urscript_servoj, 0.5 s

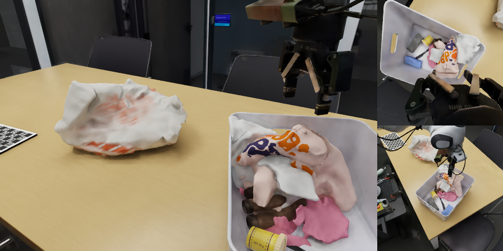R joints -16 23 -6 -93 -1 116 20, 623 -238 227, -3 -3 -100, 64 76 -4, 83. Camera 155 -322 409, 72 52 -46, 59 -81 -1
servoj([-0.2707, 0.4063, -0.0965, -1.6193, -0.0152, 2.0166, 0.3460])
rq_move(0)

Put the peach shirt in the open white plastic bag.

servoj([-0.2891, 0.4510, -0.0843, -1.7139, 0.0304, 2.1667, 0.3017])
